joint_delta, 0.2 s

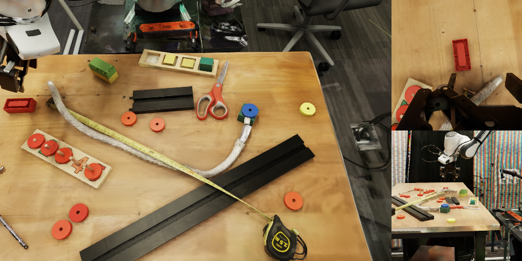R joints -3 7 -16 -129 -38 138 -75, 509 -256 94, 0 -47 -88, -99 10 -5, 66. Camera 892 125 541, -46 1 -89, 3 100 -1

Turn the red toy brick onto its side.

R502584482549395528517499
